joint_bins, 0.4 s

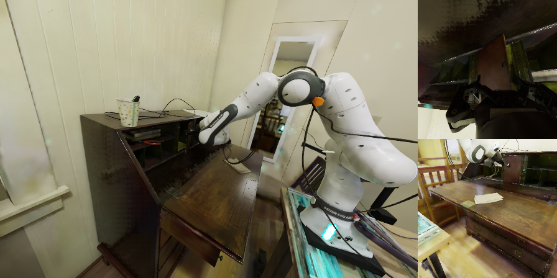R joints 10 40 -21 -110 24 200 4, 768 -202 141, 72 -36 -60, 47 88 3, 88. Camera 354 587 435, 31 -89 -32, -91 -38 17

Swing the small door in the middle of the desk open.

118 115 135 106 120 138 128 255
